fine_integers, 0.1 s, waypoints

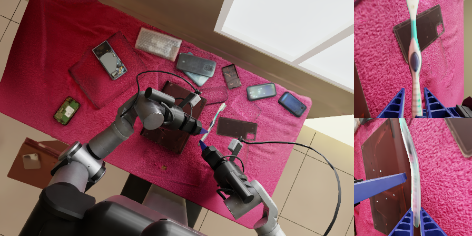R 275 -38 65, 41 58 -70, -18 -70 -69, 10. L 321 -25 72, 13 -73 -67, -11 -68 72, 26. Camera 276 60 1075, 4 3 -100, 42 -91 -1
27502,-3769,6522,-23473,4227,-4239,1016,32132,-2459,7196,23164,-676,2092,2589

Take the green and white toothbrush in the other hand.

27441,-3697,6507,-23451,4252,-4223,0,32339,-3349,6714,22936,-401,2067,2124
